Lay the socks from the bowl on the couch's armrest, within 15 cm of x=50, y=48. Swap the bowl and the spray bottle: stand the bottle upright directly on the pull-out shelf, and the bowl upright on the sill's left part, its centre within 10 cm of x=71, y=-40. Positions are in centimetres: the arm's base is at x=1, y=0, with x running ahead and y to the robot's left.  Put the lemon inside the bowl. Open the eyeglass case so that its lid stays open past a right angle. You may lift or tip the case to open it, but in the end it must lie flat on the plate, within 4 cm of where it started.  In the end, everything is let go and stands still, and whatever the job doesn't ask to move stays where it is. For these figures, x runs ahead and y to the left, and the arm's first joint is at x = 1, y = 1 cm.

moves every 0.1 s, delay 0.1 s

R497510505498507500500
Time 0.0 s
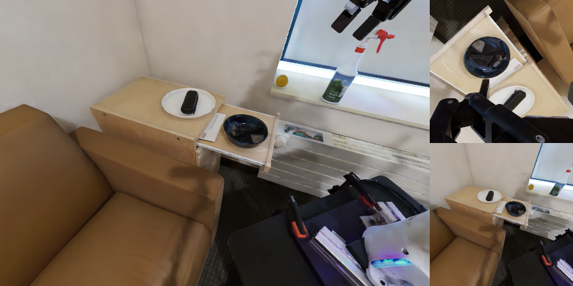C545 R565520344468594513416478451089e630454225

R494519511497514499500
R492526516497517499500
R492525515497518499500
R493523514497518499500
R492524514497518499500
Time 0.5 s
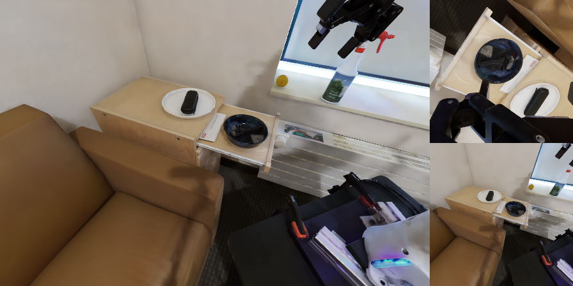C545 R561533351474595516404476484089e621447232

R492524515497517499500
R493524515497517499500
R492523515497518499500
R492524515496518500500
R492524515496517500500
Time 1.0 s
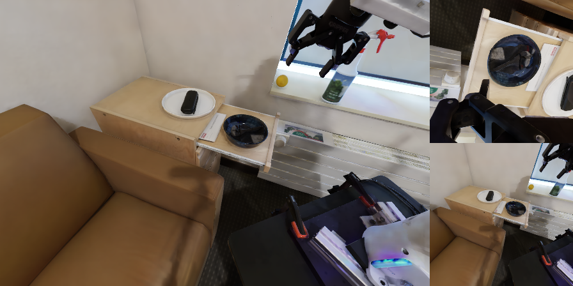C545 R558545358480597517404477515089e612441243

R493524515497517499500
R492523515497518499500
R492524515497518499500
R493524516497517499500
R493524515497517498500
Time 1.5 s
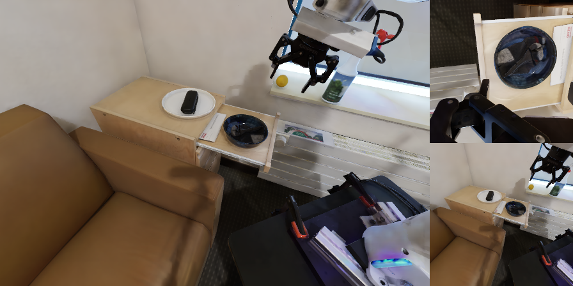C545 R554559365486598516414480547089e602437260

R492523515496517498500
R492523515496517499500
R492524516497518499500
R493524515497518499500
R492524515497517499500
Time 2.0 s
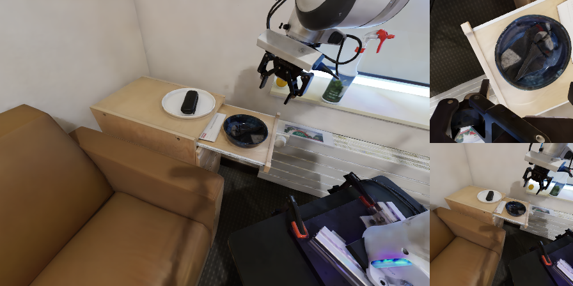C545 R551572372492599512435486574089e596438280

R492524516497517499500
R493524516497517499500
R492524515496517499500
R493523515496518499500
R492524515496517498500
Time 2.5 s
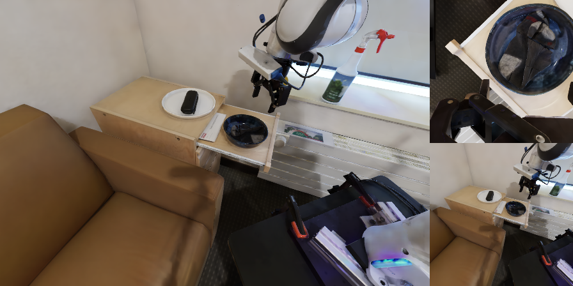C545 R547585379496600506463493593089e594442298

R494513509499509499500
R496511508499508499500
R497512508498511499500
R494516509497511499500
R496510507499506500500
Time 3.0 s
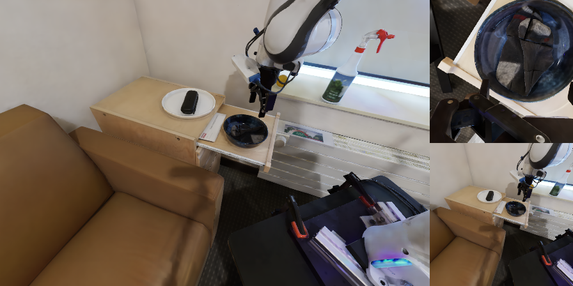C545 R544593384499600502483498599089e592448309

R499505505500504500500
R498505504499505500500
R497508505499506499500
R497507505499505499500
R498505503499504499500
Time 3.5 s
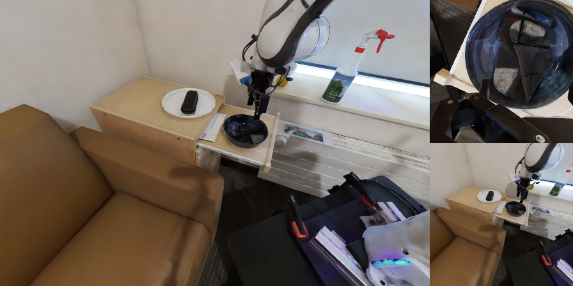C545 R543596386500600501492499600089e590451314

R498505503499504500500
R498506505499504500500
R498504503500503500500
R499502501
hold
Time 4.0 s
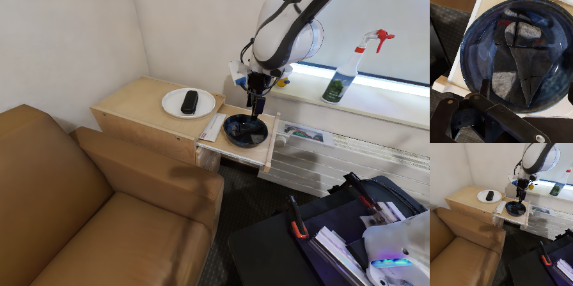C545 R543598387500600500497500600089e589453316

hold
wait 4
R499512500500502500500
R498524500500504500500
R496535500500504500500
R496535501500504500500
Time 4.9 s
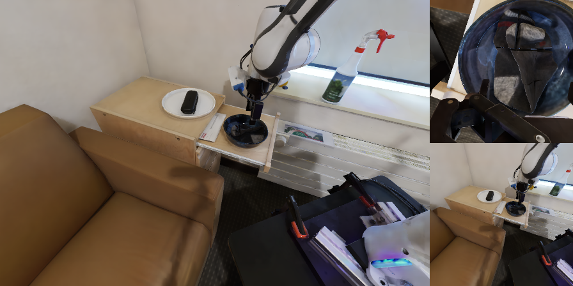C545 R542607386500600500502500600089e587457320

R498529501
R498525501
R499520502500501500500
R499511502
R499509502
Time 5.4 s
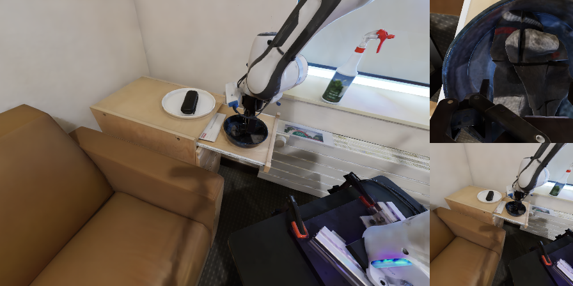C545 R542619386500600499504501600089e583464326

R500509501
R499512500
R499510501
R499507501
R500507501
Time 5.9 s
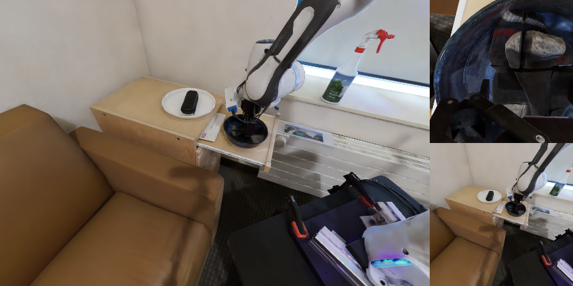C545 R542623386500600499504501600089e581467328

R500509501
R500508501
R499505501
R499502501
hold
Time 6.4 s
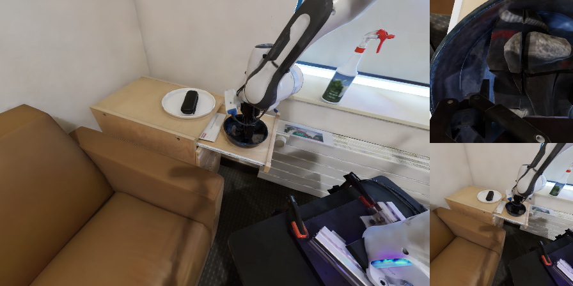C545 R542625386500600500504500600089e581469329

hold
hold
hold
R500501500500500500460
R500502500500500500460
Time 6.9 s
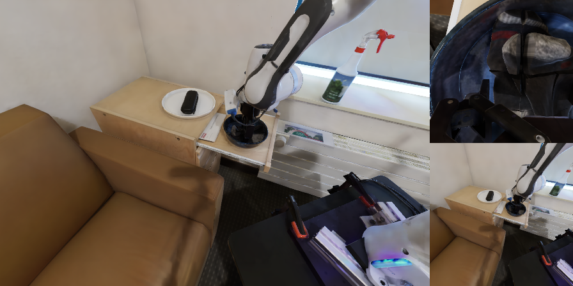C545 R542626387500600500504500600081e581469330

R500502499500500500460
R501502499500500500460
R500501499500500500460
R501501499500500500460
R500501498500500500460
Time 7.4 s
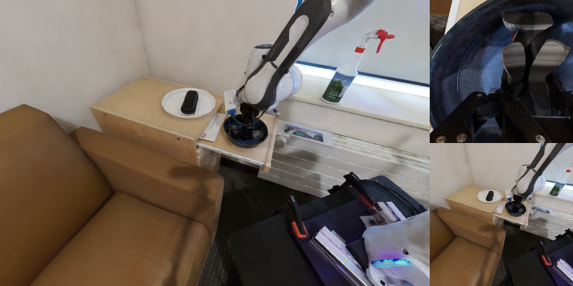C545 R541626387500600500504500600040e580469330

R501501498500500500460
R501501498500501500461
R501500499500500500462
R501500499499500500462
hold
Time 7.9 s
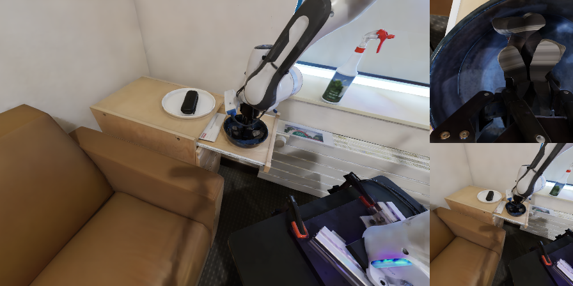C545 R542626386500600500505500600038e581467328

R500487499
R500474500
R497457499
R494450499
R490449497
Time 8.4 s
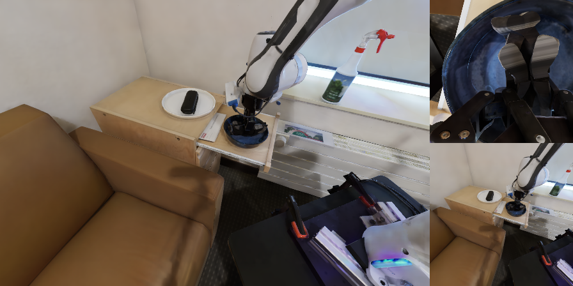C545 R541612386500600499505501600037e583461323

R489450496
R493471498
R497490501
R499504503
R498500505
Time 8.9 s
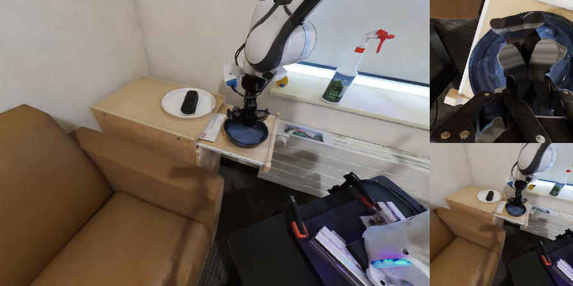C545 R538601384500600498505502600037e585453315

R498495504
R499495503
R499498501
hold
hold
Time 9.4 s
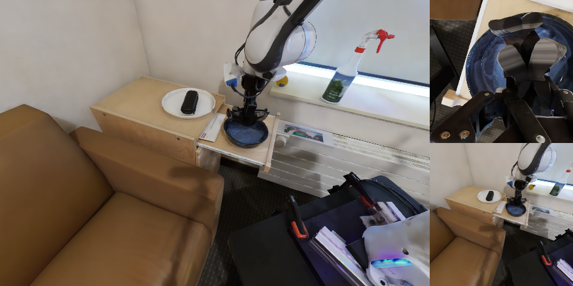C545 R538599385500600499505501600037e584453315

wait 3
R489500495500495500490
R478500490500490500490
R470500487501488500490
R471500487501487499490
R472500488500487499490
R472501487500487499490
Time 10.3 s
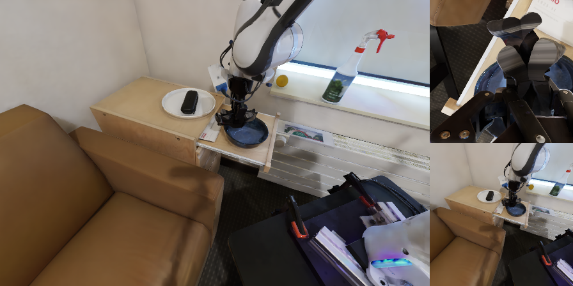C545 R524599378500600500482500598037e581454314

R471500488500487500490
R472500487500488500490
R471500488500488499490
R471500488500487499490
R471501487500487500490
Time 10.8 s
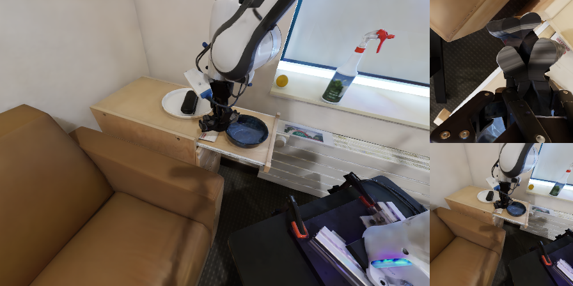C545 R507599371500600499459501591037e575457314

R472500488500487500490
R472500488501487499490
R470500487501487499490
R471501487500487499490
R472501488500488500490
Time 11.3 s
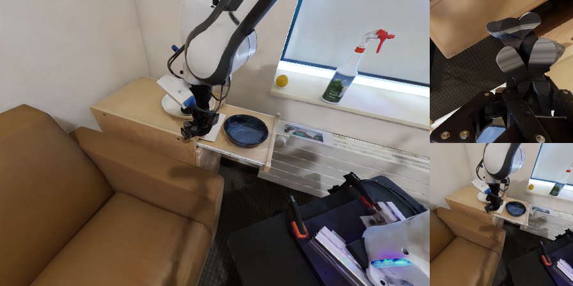C545 R492599363500600499437500578037e569460314

R471500489500487500490
R471500487500487499490
R471500487500487499490
R471500488501487499490
R471502488501487500490
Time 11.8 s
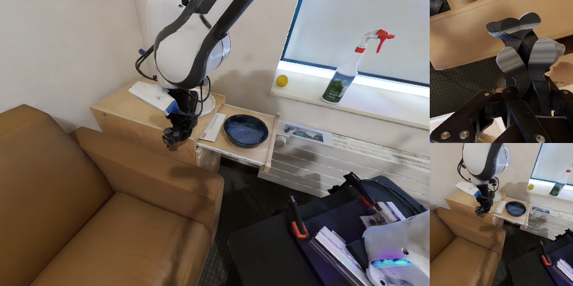C545 R476599356500600499420500560037e562466314

R471503488500488499490
R472508489500488499490
R473512490501488499490
R477520491501490500490
R481525493500492500490
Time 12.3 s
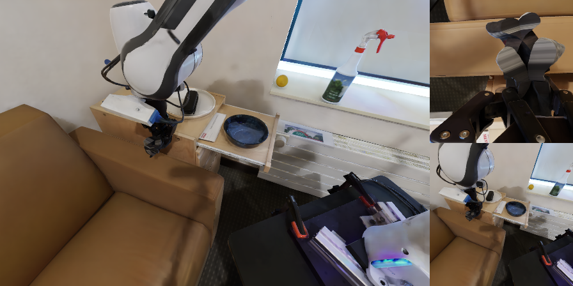C545 R461605349500600499409500541037e554474315

R489527498500495500490
R493524500
R496519500501498500490
R497509500
R499508501
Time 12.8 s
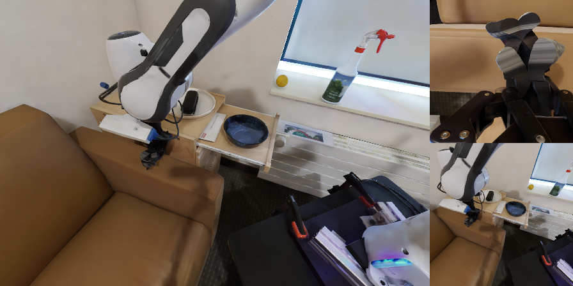C545 R458616348500600498407500535037e549482316

R500509501
R500511500
R499510500
R499506501
R499507502
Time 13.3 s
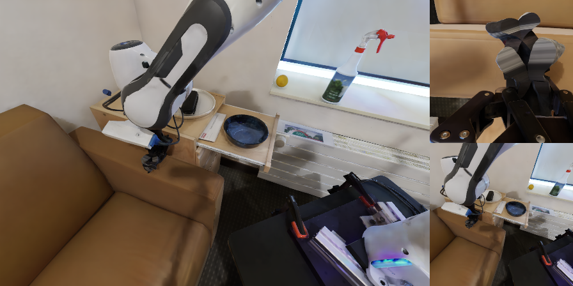C545 R458620348500600498406500535037e548485317

R499508501
R499507501
R500504501
R500501501
hold
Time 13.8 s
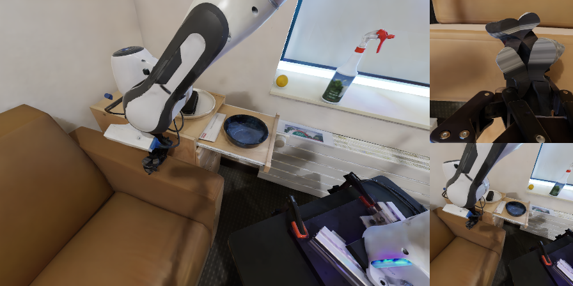C545 R458622348500600498406500535037e547487317

hold
hold
hold
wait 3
R500499500501500500540
R500499500501500500540
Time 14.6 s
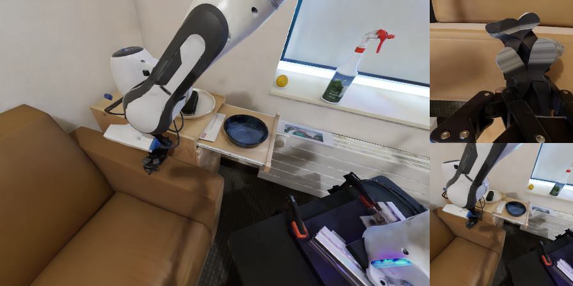C545 R458622349500600499406500535037e547486317

R500499499500500500540
R500499500500500500540
R500485500500500500535
R500471500500500500526
R502456501499500499518
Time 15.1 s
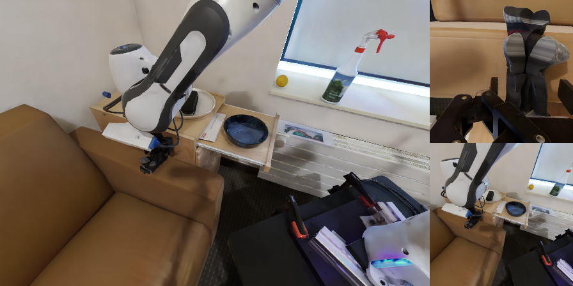C545 R457616349500600500407499536080e548483316

R504452503499499499509
R506460513501498499500
R508468519502498499500
R509482526503497499500
R509489530504497499500
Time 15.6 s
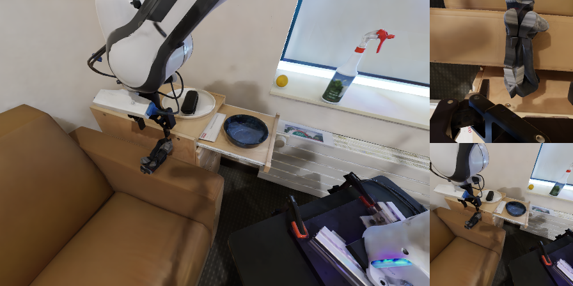C545 R460597357501600503405500533089e554473314

R509496532504497499500
R509498532504496499500
R508500533504496499500
R508500533504496499500
R507500533504496499500
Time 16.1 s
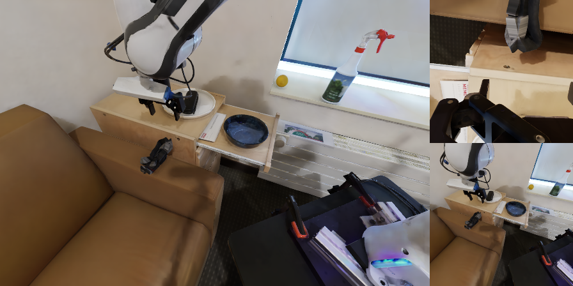C545 R466595374502599511404499526089e555474316

R508500533504497499500
R508500533504497499500
R508500533504496499500
R508500533505496499500
R508500533505496499500
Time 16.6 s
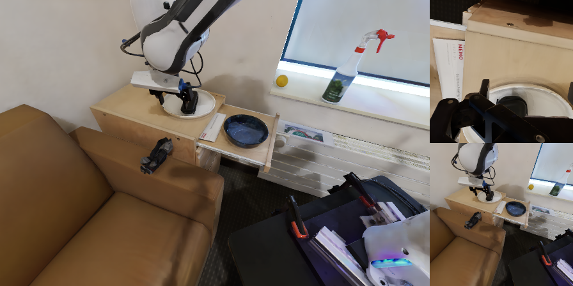C545 R471595392503598519402500520089e556477320

R508500533504496499500
R508500534504496500500
R508500534504496500500
R508501532504497499500
R503500519502498499500
